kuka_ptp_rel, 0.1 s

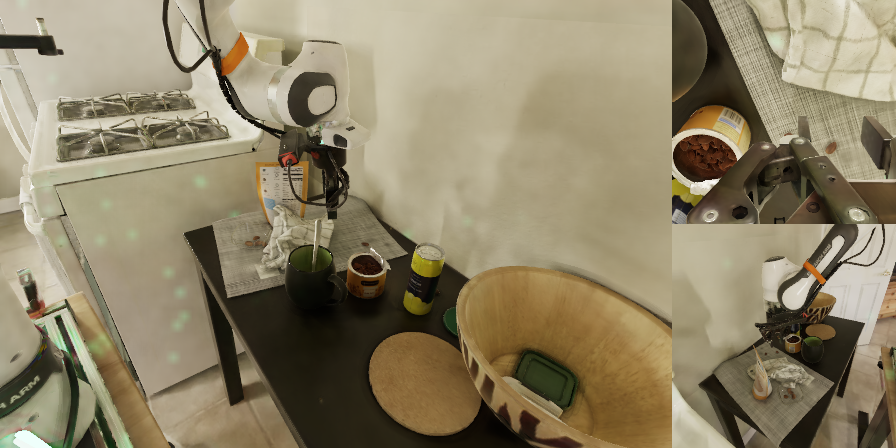R joints 12 20 -6 -122 -2 146 49, 591 61 124, 7 -4 -100, 64 77 1, 44. Camera 105 -426 519, 61 59 -53, 72 -70 5

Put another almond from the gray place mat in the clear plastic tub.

PTP_REL {A1 -0.29, A2 2.38, A3 -0.56, A4 3.31, A5 1.05, A6 -1.51, A7 2.74}
GRIP(43.3)
